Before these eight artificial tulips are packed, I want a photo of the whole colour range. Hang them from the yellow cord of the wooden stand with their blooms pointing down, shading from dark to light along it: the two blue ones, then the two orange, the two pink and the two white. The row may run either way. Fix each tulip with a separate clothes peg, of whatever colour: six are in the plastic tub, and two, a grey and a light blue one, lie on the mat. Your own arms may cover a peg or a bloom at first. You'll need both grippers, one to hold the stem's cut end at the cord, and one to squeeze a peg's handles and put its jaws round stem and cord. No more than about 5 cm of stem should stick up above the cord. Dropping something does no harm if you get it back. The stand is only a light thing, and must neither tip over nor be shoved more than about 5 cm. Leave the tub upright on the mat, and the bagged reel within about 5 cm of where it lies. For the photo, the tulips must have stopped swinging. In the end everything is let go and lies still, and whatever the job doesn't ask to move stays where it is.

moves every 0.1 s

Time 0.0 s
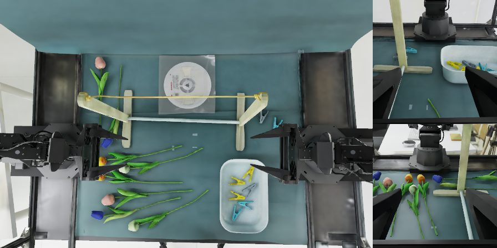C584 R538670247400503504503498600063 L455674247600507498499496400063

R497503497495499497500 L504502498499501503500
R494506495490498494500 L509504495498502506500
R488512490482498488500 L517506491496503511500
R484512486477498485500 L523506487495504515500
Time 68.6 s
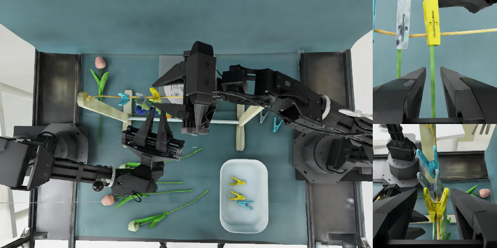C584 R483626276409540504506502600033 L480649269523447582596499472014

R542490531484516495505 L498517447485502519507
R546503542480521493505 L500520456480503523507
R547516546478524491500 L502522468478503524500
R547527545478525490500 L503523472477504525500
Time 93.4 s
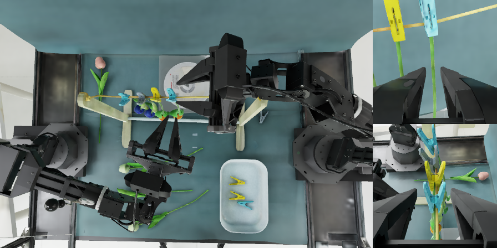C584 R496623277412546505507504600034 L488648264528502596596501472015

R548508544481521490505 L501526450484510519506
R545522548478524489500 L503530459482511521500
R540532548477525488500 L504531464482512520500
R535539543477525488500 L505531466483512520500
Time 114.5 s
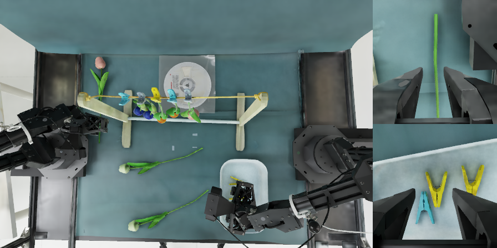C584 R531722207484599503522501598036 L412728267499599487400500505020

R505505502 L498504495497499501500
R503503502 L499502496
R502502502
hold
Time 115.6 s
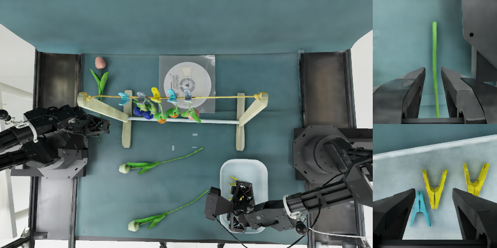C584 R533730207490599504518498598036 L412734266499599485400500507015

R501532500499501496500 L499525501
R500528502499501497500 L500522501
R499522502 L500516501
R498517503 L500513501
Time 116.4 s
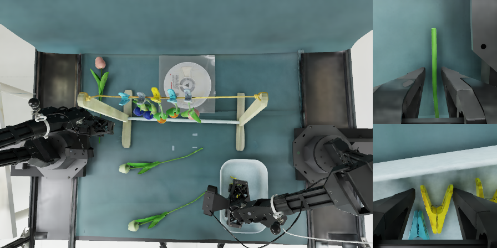C584 R534743206493600503517498598037 L412743266498599485400499507015

R499504503499502500489 L499502500
R499501503499502500489 L498501500
R499501503500502500493
R499500503
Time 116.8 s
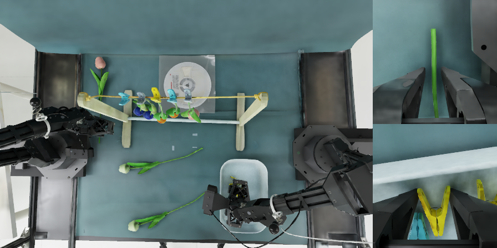C584 R534743206493600503518499598029 L412744266498599485400499507015

R499500503
R500500503
R501498501499501497500
R504496500499501494500
R506496499498500488500
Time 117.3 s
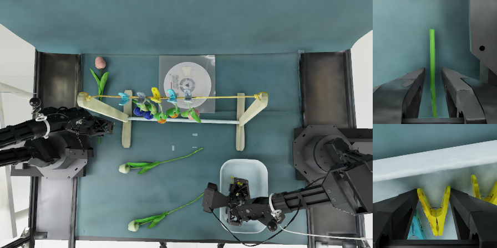C584 R536743208499600502519498598029 L412744266498599485400499507015

R506496496496500485500
R504498495496500487500
R502499496497501490500
R500499496498500495500
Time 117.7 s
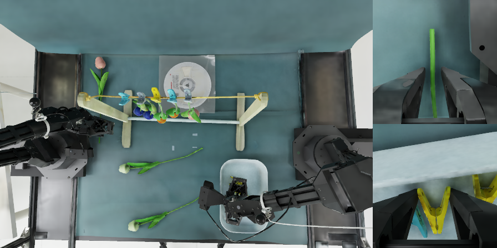C584 R538743207514599499519498598029 L412744266498599485400499507015

R498500496
R497499496
R497499496
R497499496
R497499497
R497499496
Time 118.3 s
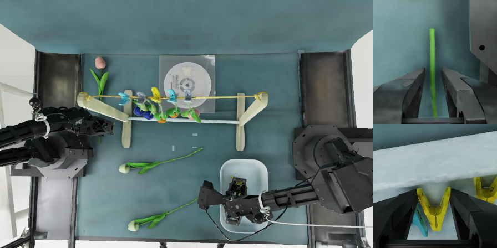C584 R538744207515599499519498598029 L412744266498599485400499507015

R498499497
R498499498
R499499499
R499499499
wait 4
R500500500500500500506
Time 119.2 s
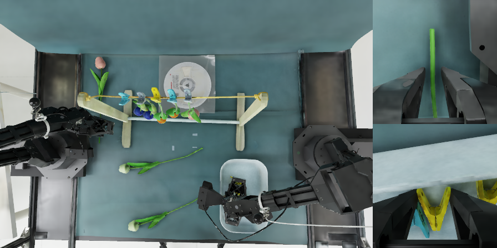C584 R538744207515599498519499598029 L412744266498599485400499507015

R500500500500500500506
R499499500500500500505
hold
hold
hold
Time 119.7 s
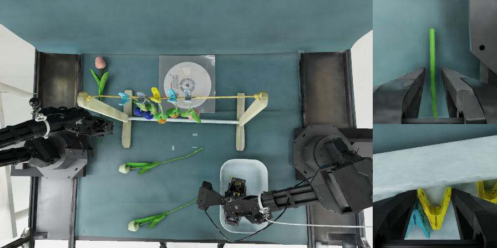C584 R537743207515599498519499598033 L412744266498599485400499507015

R501500500500500499486 L501500500500501500485
R500500500500500500486 L500501500500501500485
R500501500500500500490 L501500500500501500495
hold
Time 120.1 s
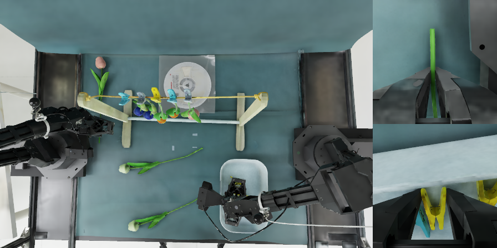C584 R537743207515599498519499598022 L412744266498599485400500508002

hold
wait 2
R501493500 L500493501
R501485500 L500485502
R500466500 L501470505
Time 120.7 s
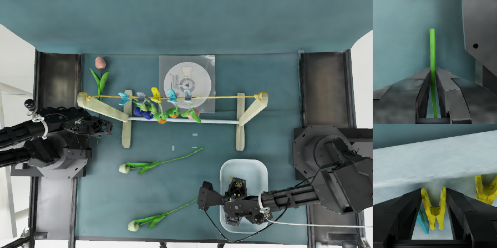C584 R538741207517599499519498598022 L411741266497599484400499509002

R497448499 L503457509
R497437499 L503453509
R497432499 L502454508
R499454500 L502470506
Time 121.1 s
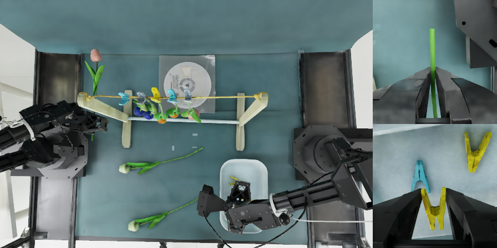C584 R538723206516599498518499598022 L411727268497599484401499510002

R498476500 L502485505
R498490500 L503494504
R498493500 L503496504
R498494500 L503496504
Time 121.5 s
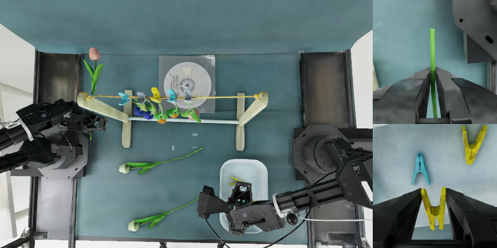C584 R538720206516599498518499598021 L411725268497599484400499510002

R498494500 L504496503
R498495500 L503498502
R499497500 L502499501
hold
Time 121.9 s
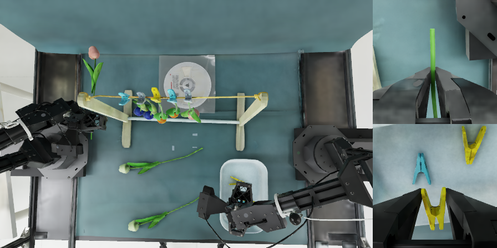C584 R537719206515599498519499598021 L412724269498599485400499509002

hold
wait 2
R499489502500500501500 L501492498502497499498
R498477503499500502500 L502485496503495498498
R496459510497498507500 L505476489507489495498
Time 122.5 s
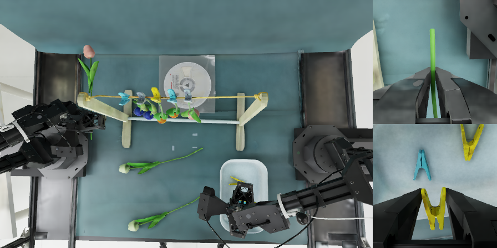C584 R537713207513599497518500598021 L413721268501599487400501501002

R494447518496497511500 L508471482510483493498
R493441525495497514500 L514468479510480490498
R493442527496497515500 L518468481510480488498
R493445528496498516500 L525465484508480486498
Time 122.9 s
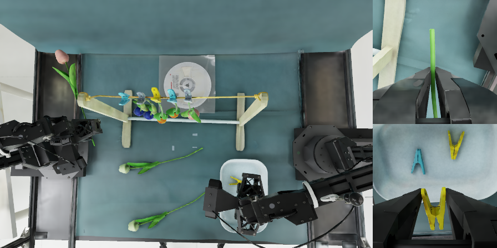C584 R535693214496600492513508599021 L417710262514599501405514474002

R494447528496498516500 L531463485506480485498
R495448528496498517500 L538460486504480484498
R494448528497498517500 L542458486503480484498
R495449527497498517500 L548456487502479483498
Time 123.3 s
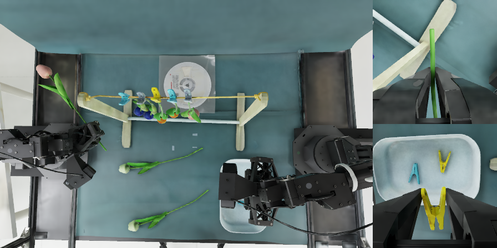C584 R534674224475596488508514599021 L429697256530595512421531448002

R495449528497499518500 L551457487502478483498
R495450528498500519500 L555456489503476482498
R494450529499500519500 L557458490504475482498
R493452528500500520489 L559459493506474480498
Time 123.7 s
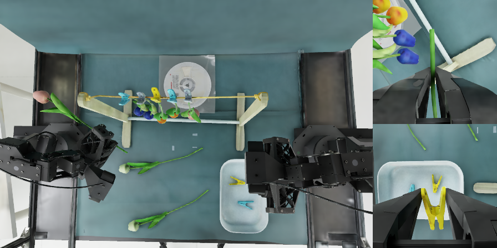C584 R534655234453587486503517598020 L448683253542587526451546426002

R492454528500501519489 L559460496506473478498
R491457527501501519492 L558461497507474477498
R490460527501501518500 L557462499507474476498
R489463526502501516500 L555464499507475474498
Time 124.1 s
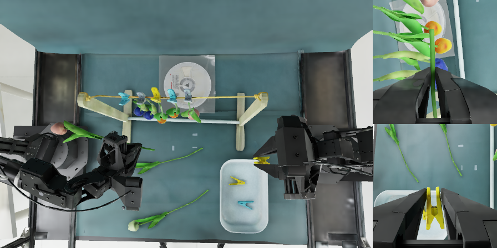C584 R533639244434574489500515599013 L468672251549573548493558419002

R488467525502502515500 L553465500507475473498
R486471524502502514500 L550466501507477472498
R484473525502502514500 L548467501507477471498
R482476526502503513500 L545468503508478470498
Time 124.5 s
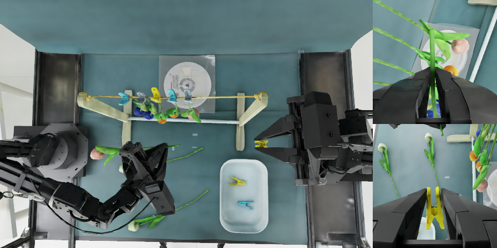C584 R531627252421561493500511599013 L485664251551553568538557427002

R481478526502503512500 L542468504509479469498
R478482527502503511500 L538469507510481469498
R476485528502503511500 L534469509511482468498
R473489529501503510500 L530469513513483468498
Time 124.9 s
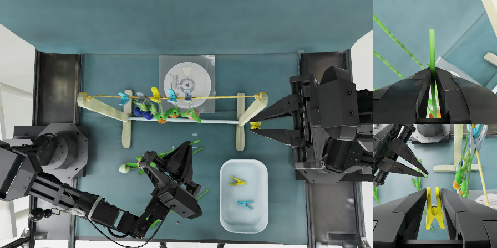C584 R527619260413549498502506600013 L499657253547528584573542446002

R472490530501503510500 L527468517514483467498
R468494531500503510500 L522469524516484468498
R466497531499503510500 L519469528518485468498
R460504530499504508500 L511471535518487472498
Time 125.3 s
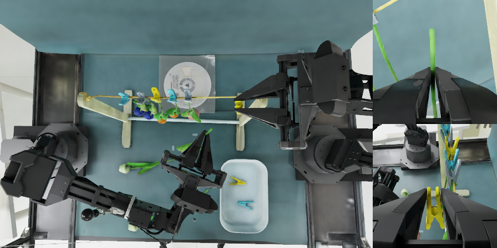C584 R519615269407537502504504600013 L509652260534498594592518467002

R456509528498504507500 L504472540517490476498
R460513519498502504500 L496477538512494485498
R467514510 L491480535507497491498
R478510504 L490485524504499496498
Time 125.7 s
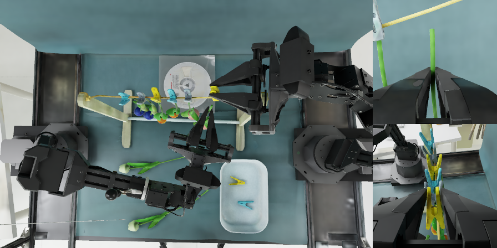C584 R509617275406533505507505600013 L510650273525483595597507476002

R485508501 L490484516503500497498
R490506502 L490480508502500497498
R492506502 L491479503502501497498
R492506502 L491479501502501497498
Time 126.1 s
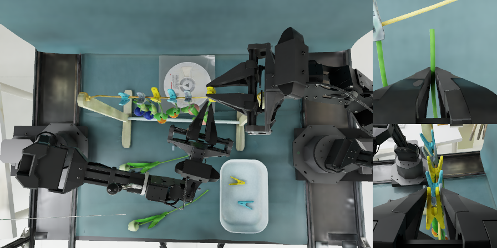C584 R508618275406533505507505600013 L510651276525483595597507476002

R491506502 L492480501502501497498
R494504501 L492481501502500497498
R496502500 L492480501502500497498
L493485501501500497498
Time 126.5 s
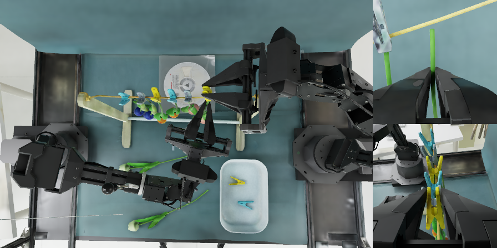C584 R506619276406533504507506600013 L509647276525481595597505475002

L496492501
L498496501
hold
hold
